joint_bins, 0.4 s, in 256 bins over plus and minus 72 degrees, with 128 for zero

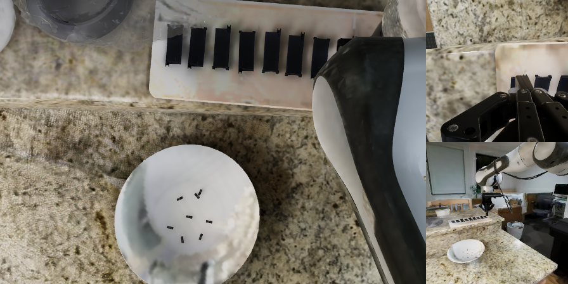R joints -6 33 12 -78 -7 111 12, 715 33 164, -1 -1 -100, 9 100 -1, 2. Camera 554 222 803, 12 1 -99, 3 -100 -1

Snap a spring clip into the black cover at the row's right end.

128 128 128 128 128 128 128 1
